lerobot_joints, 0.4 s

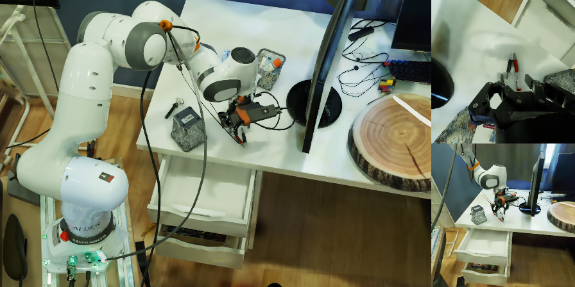R joints 61 43 -24 -115 35 151 -84, 478 332 37, 0 0 -100, -99 -12 0, 61. Camera 183 -659 1476, 12 55 -83, 98 -21 0
{"j1.pos": 60.9, "j2.pos": 43.2, "j3.pos": -23.9, "j4.pos": -114.8, "j5.pos": 35.1, "j6.pos": 151.2, "j7.pos": -84.3, "grip.pos": 69}

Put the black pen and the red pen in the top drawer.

{"j1.pos": 59.5, "j2.pos": 46.0, "j3.pos": -22.2, "j4.pos": -113.1, "j5.pos": 36.1, "j6.pos": 152.6, "j7.pos": -84.3, "grip.pos": 70}
